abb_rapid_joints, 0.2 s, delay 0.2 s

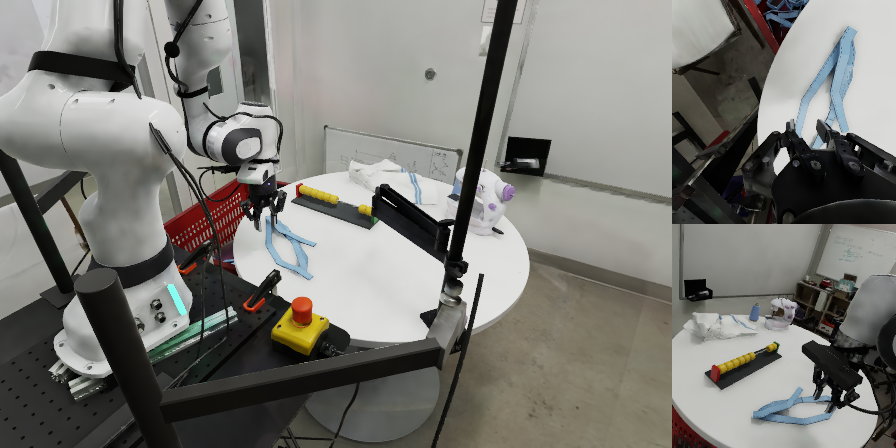R joints 24 32 -6 -143 24 173 108, 419 101 89, -3 0 -100, 93 -37 -3, 43. Camera -259 -560 687, 71 45 -54, 53 -85 0
MoveAbsJ [24.1,32.0,-6.0,-143.2,24.0,173.0,107.9], vmax, fine, tool0;
g_MoveTo 42.6;

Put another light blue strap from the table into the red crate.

MoveAbsJ [18.2,44.9,-0.1,-136.6,28.9,181.7,110.7], vmax, fine, tool0;
g_MoveTo 42.2;
